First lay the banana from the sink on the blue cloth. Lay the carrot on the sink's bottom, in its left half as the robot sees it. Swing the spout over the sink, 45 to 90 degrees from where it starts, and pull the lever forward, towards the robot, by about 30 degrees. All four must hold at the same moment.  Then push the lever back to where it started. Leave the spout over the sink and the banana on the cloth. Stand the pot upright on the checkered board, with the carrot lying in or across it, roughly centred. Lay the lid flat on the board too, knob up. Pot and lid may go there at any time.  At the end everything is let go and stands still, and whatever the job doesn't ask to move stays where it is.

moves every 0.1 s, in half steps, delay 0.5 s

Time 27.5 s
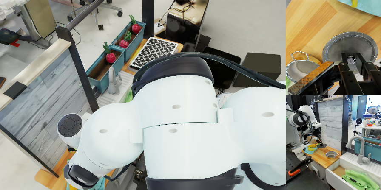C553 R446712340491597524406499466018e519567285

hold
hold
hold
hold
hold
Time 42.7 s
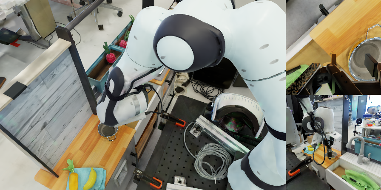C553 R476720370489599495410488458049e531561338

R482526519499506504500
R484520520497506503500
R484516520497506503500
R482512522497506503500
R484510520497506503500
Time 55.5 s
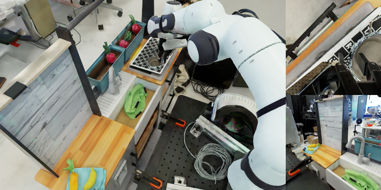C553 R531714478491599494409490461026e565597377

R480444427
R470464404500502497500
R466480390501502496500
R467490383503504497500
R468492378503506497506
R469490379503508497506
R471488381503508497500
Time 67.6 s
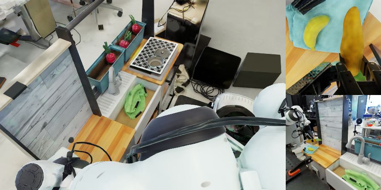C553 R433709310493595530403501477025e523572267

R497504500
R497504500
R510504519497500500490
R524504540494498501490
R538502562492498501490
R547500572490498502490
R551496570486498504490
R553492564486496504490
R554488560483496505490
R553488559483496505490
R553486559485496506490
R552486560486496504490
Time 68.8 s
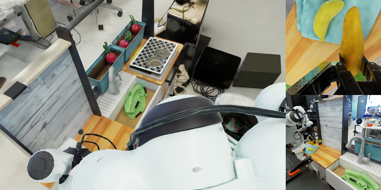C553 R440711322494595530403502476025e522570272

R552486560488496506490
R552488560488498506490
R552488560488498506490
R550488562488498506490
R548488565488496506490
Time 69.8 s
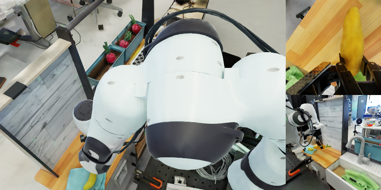C553 R460711350494598518404499471025e522559301

R539498573492496506490
R537500572492496506490
R535502575493496505490
R532504578493496505490
R528506580492496504490
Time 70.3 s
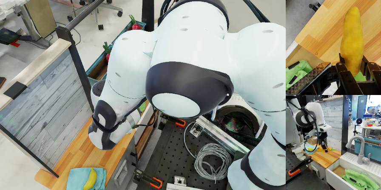C553 R469711365493599512405497469025e525557317

R525510580492496504490
R522520580489496504490
R520530580489496504490
R508554569492496504490
R497576557495498503490
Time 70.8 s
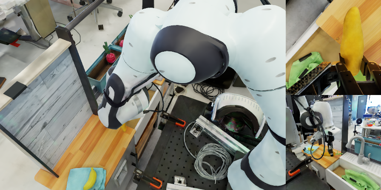C553 R478713379492599507406495467025e530557332

R483596533
R472608516
R468608508
R468602510
R475590515
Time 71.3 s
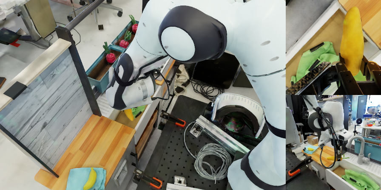C553 R485716393491600502407492465025e534561343

R479578519
R482564519
R482554519
R483546517
R485540516
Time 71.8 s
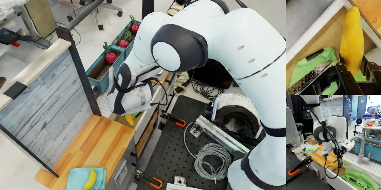C553 R483732393492600500407493464025e532574348

R486536514
R487532513
R487532513
R487532513
R489530514
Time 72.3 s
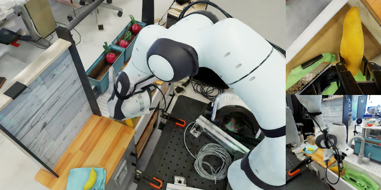C553 R483741393492600500407493465025e530582350

R489524514
R490518512
R490514512
R488512511
R492510509
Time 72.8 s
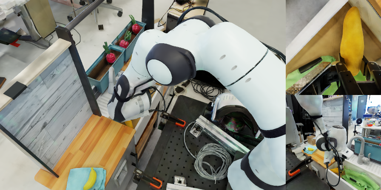C553 R482744393492600500407493465025e530586350

R495508506
R497506503
hold
hold
hold
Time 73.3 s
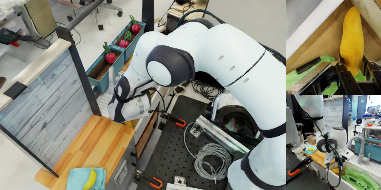C553 R481746395490600501407491465025e530588351

hold
hold
hold
hold
hold
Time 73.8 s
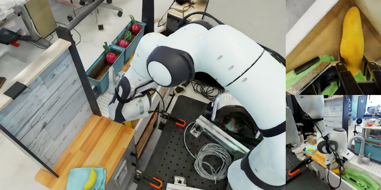C553 R481747395490599501407491465025e530589352

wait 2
R501498498501500498520
R501498498501500498520
R501498498501500498520
R503498500501500498511
R503498500
R504498501
R504498501
R504498501
R503498500
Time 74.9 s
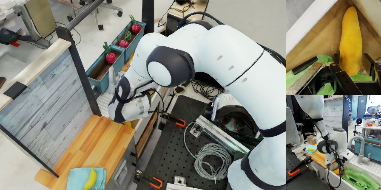C553 R481747395490599501407491465045e530589352

hold
hold
hold
hold
R504472498
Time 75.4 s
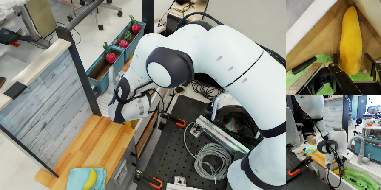C553 R481747395490599502407491465044e530589351

R504448498
R504420498
R505402497
R509392492
R513392487
R516392480496498499500
R517394475496494499500
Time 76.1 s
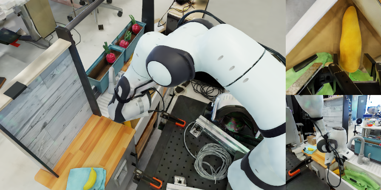C553 R481743396490599503407491465044e530585350

R518396471497490500487
R519398467502484501487
R521398465503478503480
R520398462505476504489
R515396466508474506480
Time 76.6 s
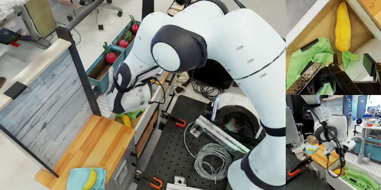C553 R481725396488599504407491465044e533570348

R510396469508474506489
R501396477509472508480
R490394487509472508488
R479400501511472509490
R469404513510470510500
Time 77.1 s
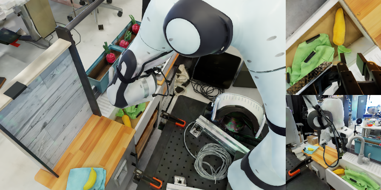C553 R483707392486599506410490456021e539554342

R459414526508472509500
R451424535506472508500
R446432544508472506500
R440436552508474506500
R433440557506474508500
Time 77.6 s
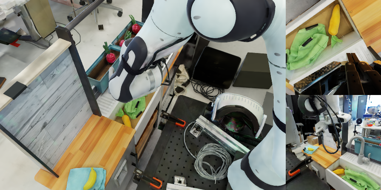C553 R481689391481597511418490444001e546542337

R431442560505474507500
R424460562505474507500
R419476565506474505500
R420516556503480505500
R423554551500486503500
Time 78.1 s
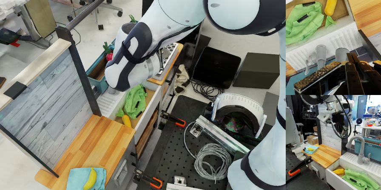C553 R473676398474595515427491433001e550538335

R431580544499490502500
R436588541497492500500
R464566535496496502500
R492540529495500503500
R515516523495506506500
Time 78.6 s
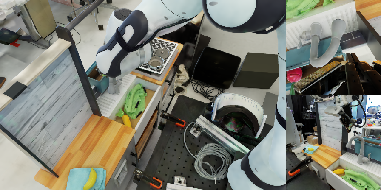C553 R463671406470594516434492425001e549541338

R530502520492508509500
R540498514488518511500
R549496509483524512500
R551492508479532514500
R549488506476536514500
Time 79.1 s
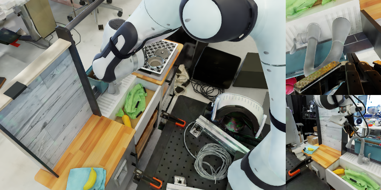C553 R461682410471595515433491426001e545549344

R533488504481528513500
R527488504483528512500
R522488505483526512500
R518490507483526512500
R512490504484520510500
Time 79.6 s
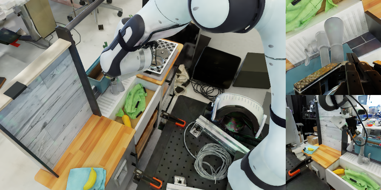C553 R470683412469594511422481440001e550548348

R508490506487518510500
R506488505488516508500
R505488507485516509500
R506488508485516509500
R506488508485514509500
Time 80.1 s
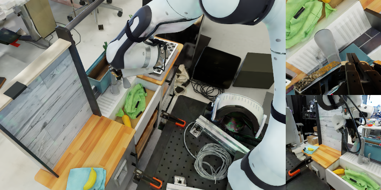C553 R476683414466594509415473455001e554546350

R502488507489510507500
R497488503492506506500
R490488500494502508500
R488488498495502506500
R488488498495500506500
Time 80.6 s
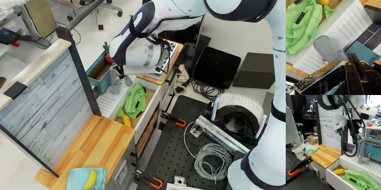C553 R478683416464593507411469466001e556546351

R490488500495500506500
R492490501496500505500
R495492503
R496496502
R496500502
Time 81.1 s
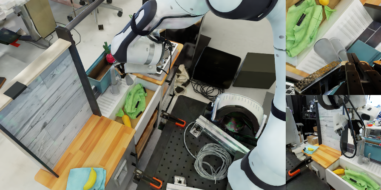C553 R479683416464593507411468468001e557546352

R496502502
R496502502
R497502503
R497504503
R497504503
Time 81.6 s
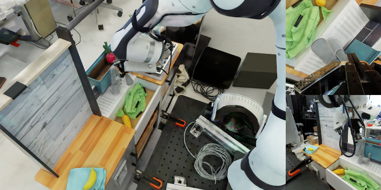C553 R478682416462592505411465469001e558545352

R499504502
R499504502
R499504502
R495484491
R491462482
R496440492
R505420504
R516430513488512506500
R523448519477524509500
R528472526469532513514
R527488530463534517505
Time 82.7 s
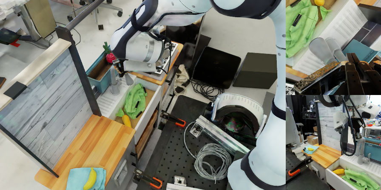C553 R477679416461592505412465468001e559544351

R523496532462534518500
R517502537462536518500
R512506539462536518505
R511510540459536518505
R508512540459536518506
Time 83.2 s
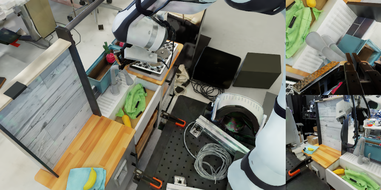C553 R479670419455589498412456483012e563541351

R507514542459536518500
R506516541459536518500
R505518538459536518500
R504520537459536518505
R503524534459538518505
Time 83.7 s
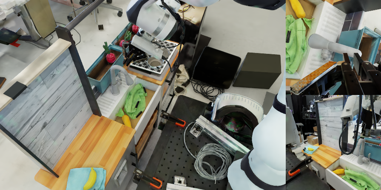C553 R484670426443581488418444512011e569544357

R502536538459534516508
R504548542459530516505
R499566543459526513509
R493582543460522514506
R488594540461520512514
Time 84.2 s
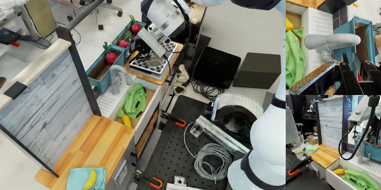C553 R486672433430570483431441542019e574552365

R485598537463518511510
R487578528471514507508
R485570524475512505500
R484560520476512504500
R483554517476510504500
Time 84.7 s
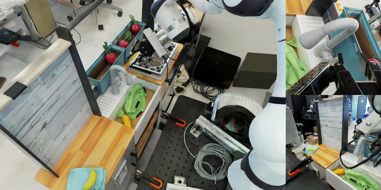C553 R487681439421558480444446563032e577564373

R487548513479508501500
R484542507484506500500
R480534502488504498500
R477528499491504495500
R475524495491502495500
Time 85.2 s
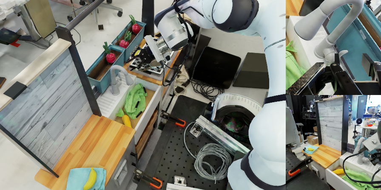C553 R484693443416549478452452574040e577580378

R477524494492502494500
R478524495492502494500
R481526495492504494500
R488522496492504494500
R493520496494504492500
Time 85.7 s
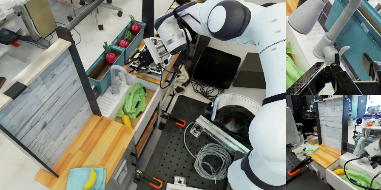C553 R482697444414546477455454576040e576587379

R496518499495504493500
R497516500495504493500
R497516497495504493500
R497518497494504492500
R497516497495502493500
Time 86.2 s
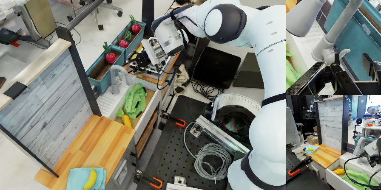C553 R479699443414546477455454576040e574589379

R498512499497502495500
R500508500
R504506501
R504502501
R506502499
R506502499
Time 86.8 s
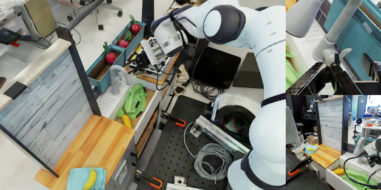C553 R479700443415547477455457578040e574590379

R504502498
R503500497
hold
hold
hold
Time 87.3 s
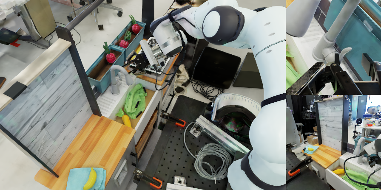C553 R479701444415547477455457579040e573590379

R481508492
R463518488
R452524486
R448528488
R451530494
R456528497
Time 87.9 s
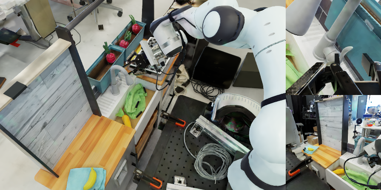C553 R479701443415548477455457578040e573591379

R469518503
R481510508
R490502512
R494498513
R500502503
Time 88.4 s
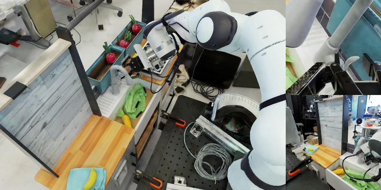C553 R470705439416549475452458577040e569594378

R506506492
R513508484
R519506480
R525502476
R526498477
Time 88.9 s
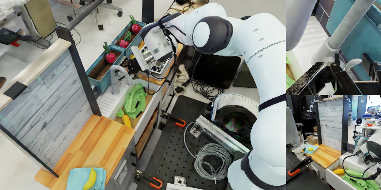C553 R469707440416549476453458577040e567597378

R525496476
R523494475
R521492474
R521492471
R518490471
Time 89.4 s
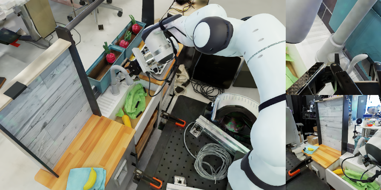C553 R471710439416549476454459578040e568597378

R513488474
R509486476
R508484478
R506484479
R506482479
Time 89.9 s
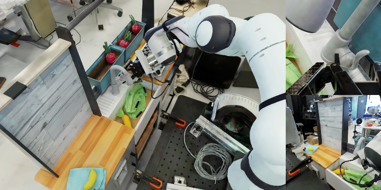C553 R474712438416549477454459579040e570597379

R506486479
R508494478
R506502479
R504508483
R500508490
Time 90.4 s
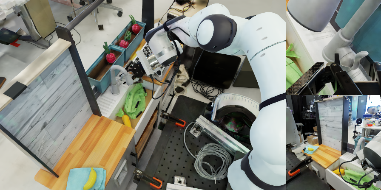C553 R475711437415548477455457578040e571595379

R497506495
R496504499
R496502502
R497502503
R499504504
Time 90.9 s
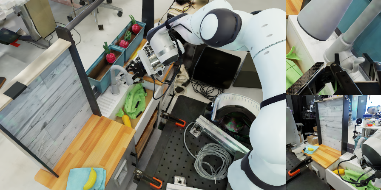C553 R476709435415548477455457578040e572592379

R499504504
R499504504
R499504504
R499504504
R499504504
R499504504
R496498515
R493490525
R490486531
R486484533
R481486523
R480492515497496497500
R481496508495494496500
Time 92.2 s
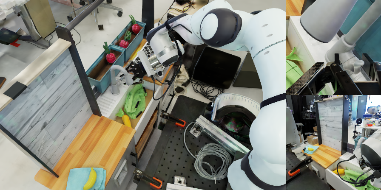C553 R475709435415548477455457578040e572592379

R486500504495496496500
R486502504497496497500
R486502504496496499500
R489504504496496499500
R491504505494496498500
